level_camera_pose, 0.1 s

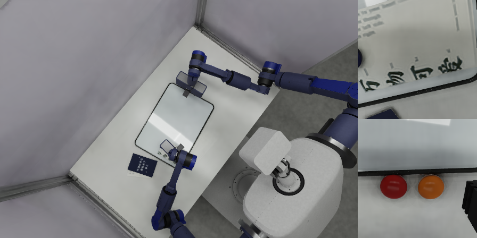R 60 1188 335, -2 100 2, -85 -3 52, 66. L -17 1189 1, 0 100 2, 70 1 -71, 71. Camera 1277, 0 99 15, 100 0 0
R515797334498600502415497552066 L496797250500600502570501429071

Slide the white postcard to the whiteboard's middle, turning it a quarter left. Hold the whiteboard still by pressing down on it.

R514797332499600500413499550064 L497797252500600500569500427069
